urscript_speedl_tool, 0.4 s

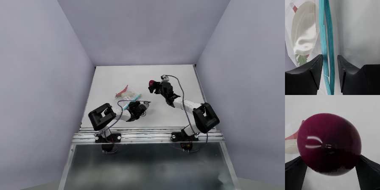R 74 791 531, -47 33 82, 84 45 30, 75. L -114 909 432, -8 50 86, 39 81 -43, 26. Camera 951, -2 87 50, 100 2 0

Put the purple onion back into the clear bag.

speedl(in_tool([0.000, 0.000, 0.000, 0.00, 0.00, 0.00]), a=5) # right
rq_move(97) # right
speedl(in_tool([0.012, -0.021, -0.017, 0.00, 0.00, 0.00]), a=5) # left
rq_move(181) # left
